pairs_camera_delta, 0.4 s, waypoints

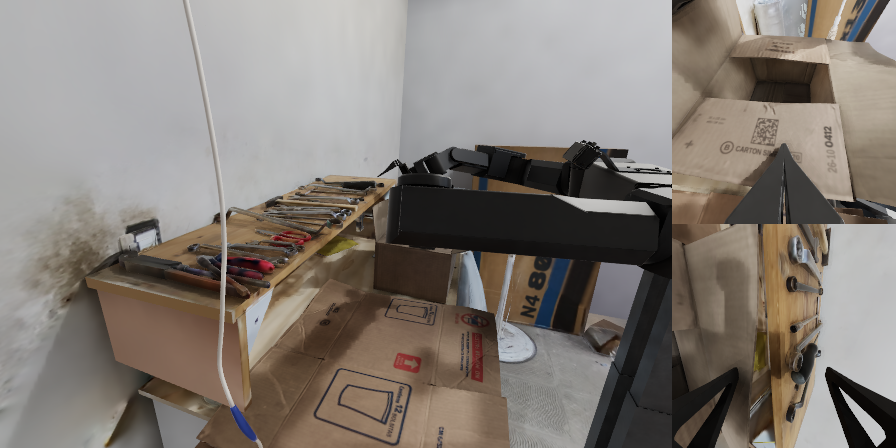R 172 -117 1083, -86 42 31, -46 -88 -9, 99. L 269 54 955, 24 30 92, 96 10 -28, 0. Camera 529, 0 -95 -32

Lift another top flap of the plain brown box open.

R: position x=+59 y=+12 z=-11 rotation rx=-13.8 ry=+18.6 rz=-7.2 | L: position x=+1 y=+27 z=-3 rotation rx=-2.1 ry=+0.4 rz=+0.3
